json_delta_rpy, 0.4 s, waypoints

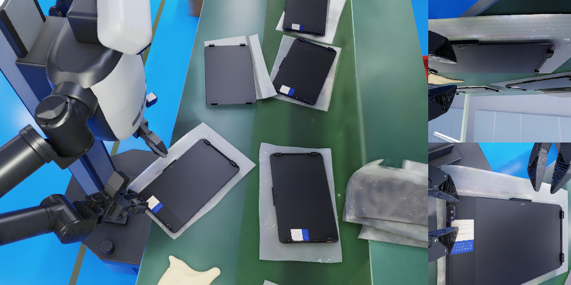R 83 -178 26, 36 53 -77, 82 -57 0, 39. L 133 -12 73, 79 -55 -27, 23 -15 96, 33. Camera 404 -660 1242, -7 52 -85, 99 14 0

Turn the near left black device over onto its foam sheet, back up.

{"right": {"position": {"x": -0.2, "y": 0.4, "z": -4.0}, "rotation": {"roll": 0.2, "pitch": 0.1, "yaw": 0.0}, "grip": 0.41}, "left": {"position": {"x": 0.0, "y": 0.0, "z": -0.1}, "rotation": {"roll": -0.1, "pitch": 0.0, "yaw": 0.1}}}
